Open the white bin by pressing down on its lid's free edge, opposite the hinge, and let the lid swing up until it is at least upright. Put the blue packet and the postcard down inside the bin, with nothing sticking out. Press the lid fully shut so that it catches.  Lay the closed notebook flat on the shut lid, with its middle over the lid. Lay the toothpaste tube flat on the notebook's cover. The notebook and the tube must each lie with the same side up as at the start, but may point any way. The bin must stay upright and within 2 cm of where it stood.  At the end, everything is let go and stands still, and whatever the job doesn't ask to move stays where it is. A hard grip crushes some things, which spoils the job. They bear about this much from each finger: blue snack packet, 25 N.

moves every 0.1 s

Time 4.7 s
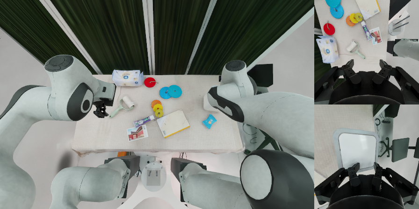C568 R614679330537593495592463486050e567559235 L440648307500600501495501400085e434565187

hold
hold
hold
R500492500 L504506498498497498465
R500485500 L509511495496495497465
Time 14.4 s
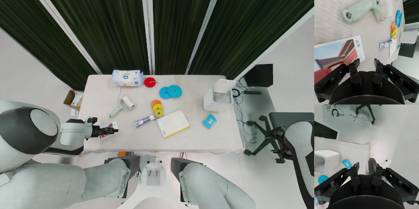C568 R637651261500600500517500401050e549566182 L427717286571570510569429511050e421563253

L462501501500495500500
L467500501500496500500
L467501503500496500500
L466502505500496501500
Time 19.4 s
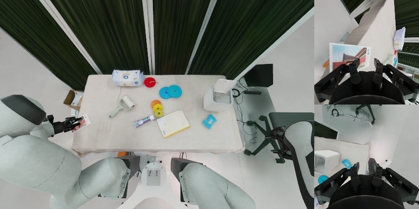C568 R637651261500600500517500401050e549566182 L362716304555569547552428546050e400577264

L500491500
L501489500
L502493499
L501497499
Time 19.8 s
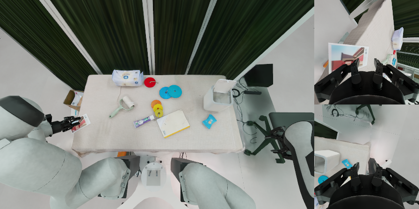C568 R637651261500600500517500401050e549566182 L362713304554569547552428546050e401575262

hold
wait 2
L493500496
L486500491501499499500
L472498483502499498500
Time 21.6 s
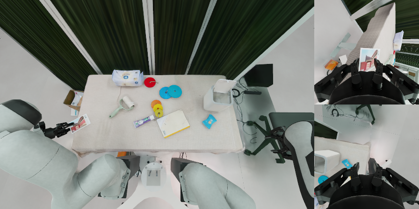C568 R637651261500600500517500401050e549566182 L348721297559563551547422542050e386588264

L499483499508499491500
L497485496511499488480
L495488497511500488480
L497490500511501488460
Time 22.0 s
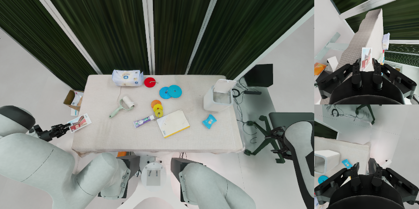C568 R637651261500600500517500401050e549566182 L347714295567545559533411530033e379592260

L497492500511501488462
L497497499509500490471
L497500499508500492480
L497500502504500496489
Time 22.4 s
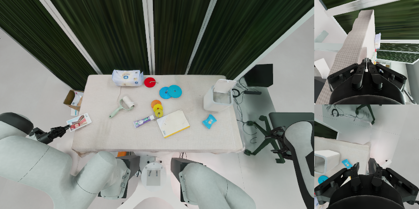C568 R637651261500600500517500401050e549566182 L347713294572529563521404519002e372600257

L498499503
L499499502
hold
hold
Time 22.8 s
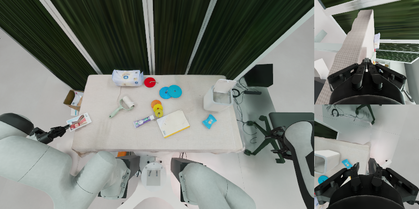C568 R637651261500600500517500401050e549566182 L347713295572528563520404519002e372600257

hold
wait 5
L504494504500500501499
L509488507500501502499
L524477518498504507499
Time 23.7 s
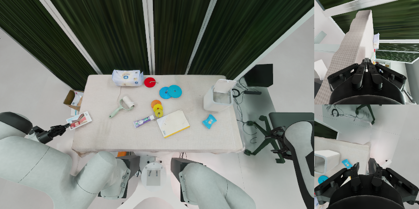C568 R637651261500600500517500401050e549566182 L349710298572529563523404518002e376595257

L536471525497506511499
L548467531496509515499
L550468531497510515499
L550471530497512515499
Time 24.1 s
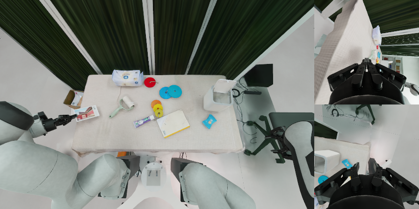C568 R637651261500600500517500401050e549566182 L367696311572546552544412517002e396576257

L550472530498513515499
L552473530499515516499
L552474529500515515499
L553476528500516514499
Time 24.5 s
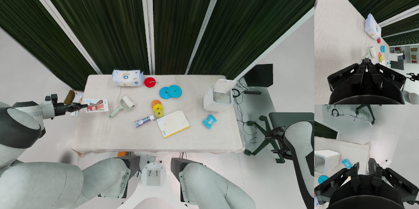C568 R637651261500600500517500401050e549566182 L389685324570562536565424504002e415564249

L553477527500517514499
L554478527501518514499
L554478526502519513499
L555479524503519512499
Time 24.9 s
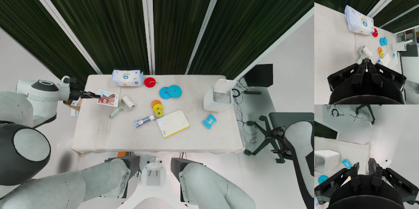C568 R637651261500600500517500401050e549566182 L412675336564574520577439482002e425559242

L555480524503520512499
L556480523504520511499
L557481522504521510499
L558482520505521509499
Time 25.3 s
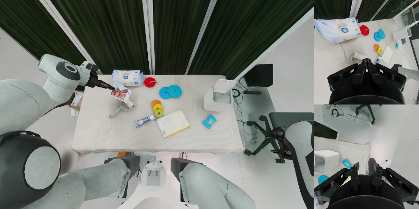C568 R637651261500600500517500401050e549566182 L437667346556583507575453454002e432558240

L559482519505522509499
L559483516505521509499
L559484515505521508499
L561486513506521507499
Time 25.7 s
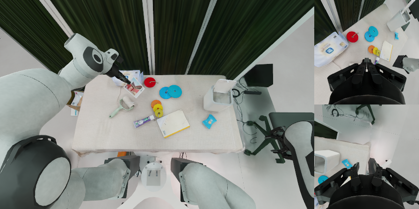C568 R637651261500600500517500401050e549566182 L463659352546589498561467428002e436559242

L562487512507521506499
L562487509507520506499
L562488507507520506499
L562488505508519506499
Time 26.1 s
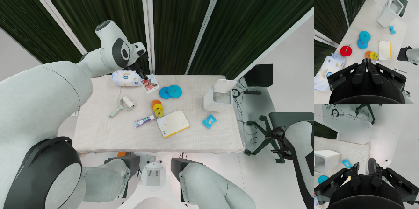C568 R637651261500600500517500401050e549566182 L490653355537593495538480410002e441560245

L563489503508518505499
L563490499508516505499
L563491498508516505499
L563491496509514505499
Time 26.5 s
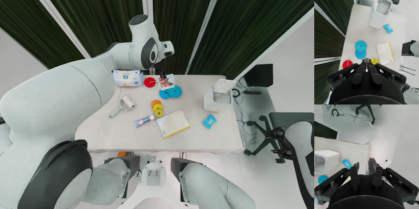C568 R637651261500600500517500401050e549566182 L517648354530595499515494401002e447561249

L564492494508513504499
L563492490508512504499
L563493489508511504499
L562493487509509505499
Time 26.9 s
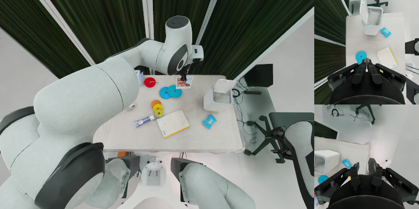C568 R637651261500600500517500401050e549566182 L544645349526596506497507400002e454564253

L563494485509508505499
L562494483509506504499
L562495483509505504499
L560496481508503504499
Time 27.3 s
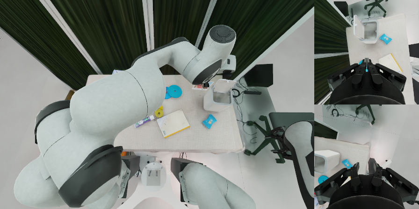C568 R637651261500600500517500401050e549566182 L570642340522596517486520403002e463568256

L561496479508502504499
L560497477508501504499
L559498477508499505499
L555501478507497504499
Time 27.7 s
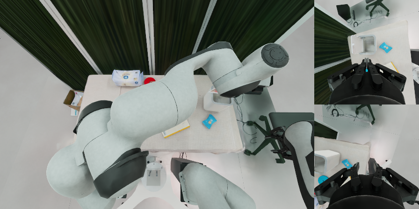C568 R637651261500600500517500401050e549566182 L596641329518595527484529406002e477576258

L551503481506496503499
L533507490504497502499
L518510498502497502499
L504507504
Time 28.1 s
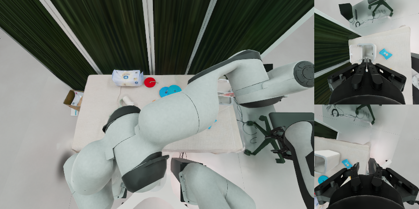C568 R637651261500600500517500401050e549566182 L608643324515594531487533407002e488585258

L500502504
hold
hold
L498501501
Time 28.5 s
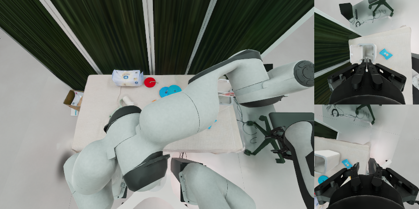C568 R637651261500600500517500401050e549566182 L609643325515594531487533407002e489586258

L498501502
hold
hold
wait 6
L501507502
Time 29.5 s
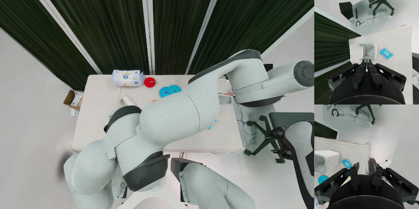C568 R637651261500600500517500401050e549566182 L608644325514594532487534407002e489586258

L501514505
L502527509
L502533512
L502536513
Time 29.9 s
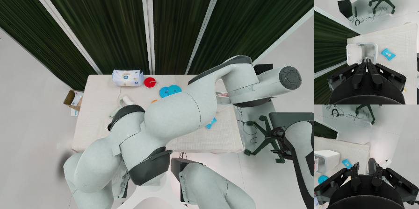C568 R637651261500600500517500401050e549566182 L609655329514594532487533407002e490590260

L503535514
L503534513
L503534513
L503533513
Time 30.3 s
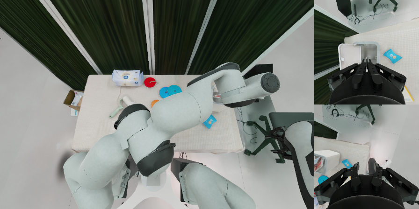C568 R637651261500600500517500401050e549566182 L609670334514594532487533407002e493596264

L503533514
L503530512
L502526510
L502518508
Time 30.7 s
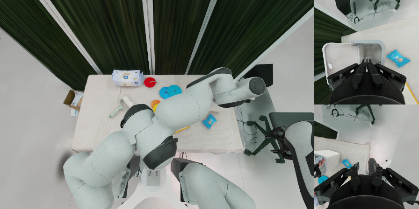C568 R637651261500600500517500401050e549566182 L610682338514594532487533407002e496603266

L501514507
L502511506
L501510504
L501505503501501500514
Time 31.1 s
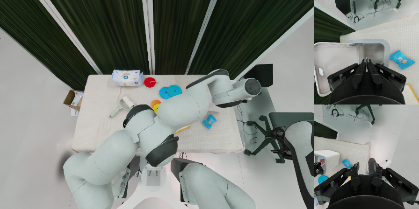C568 R637651261500600500517500401050e549566182 L610686340514594532487534407003e497606267

L500501501501501500514
L501499500500500499512
hold
hold
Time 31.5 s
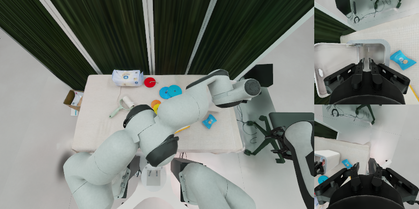C568 R637651261500600500517500401050e549566182 L611687340514594532487534407016e497606268

hold
hold
hold
hold
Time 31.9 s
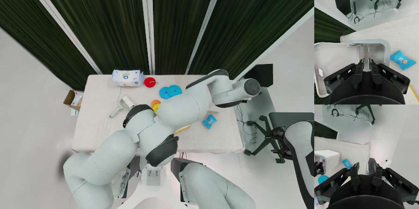C568 R637651261500600500517500401050e549566182 L611687340514594532487534407016e497605267

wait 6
L499494498
L498487496
L496477491500500500540
L494473487500499500540
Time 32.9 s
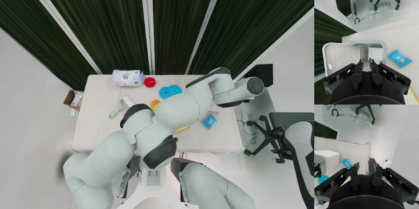C568 R637651261500600500517500401050e549566182 L610680338515594532487534407023e494600266

L494477473498493494540
L495483461497489489540
L492499447494486481540
L489509443491482477540
